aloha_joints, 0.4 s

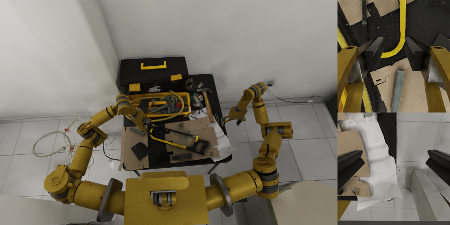R joints -48 41 86 -98 58 136 27, 420 -458 111, -4 2 -100, 3 -100 -2, 91. L joints 14 79 -27 -70 -82 92 40, 421 92 93, -14 -35 -93, -93 36 1, 34. Camera -102 -21 1358, 46 -1 -89, -6 -100 -1
[0.252, 1.387, -0.469, -1.220, -1.432, 1.599, 0.699, 0.38, -0.836, 0.718, 1.497, -1.718, 1.015, 2.367, 0.473, 1.00]

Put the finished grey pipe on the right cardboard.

[0.287, 1.259, -0.581, -1.080, -1.473, 1.671, 1.051, 0.37, -0.836, 0.718, 1.497, -1.718, 1.015, 2.367, 0.473, 1.00]
